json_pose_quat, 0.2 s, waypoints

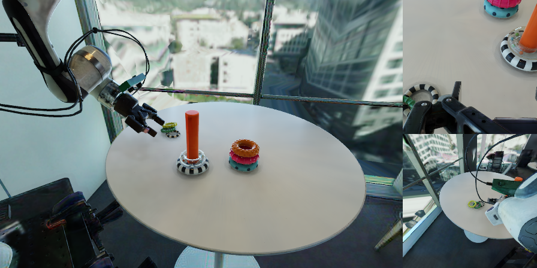R 502 165 85, 55 -59 -59, -71 -70 4, 88. Camera 212 -419 417, 55 68 -48, 78 -63 1
{"arm": {"position": [0.502, 0.165, 0.085], "rotation": [0.191, 0.824, -0.338, 0.413], "gripper": 0.088}}

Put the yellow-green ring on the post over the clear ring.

{"arm": {"position": [0.548, 0.250, 0.064], "rotation": [0.229, 0.828, -0.319, 0.401]}}
